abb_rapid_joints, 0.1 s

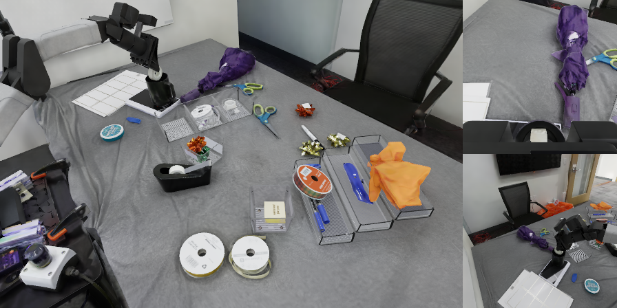R joints 23 150 146 -37 0 0, 600 254 153, 69 29 -66, 39 -92 0, 17. Camera 265 -733 624, 40 63 -67, 81 -58 -6
MoveAbsJ [23.0,150.2,145.8,-37.1,0.0,0.1], vmax, fine, tool0;
g_MoveTo 16.6;

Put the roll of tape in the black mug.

MoveAbsJ [23.0,155.5,150.4,-38.1,-0.5,-0.1], vmax, fine, tool0;
g_MoveTo 2.3;
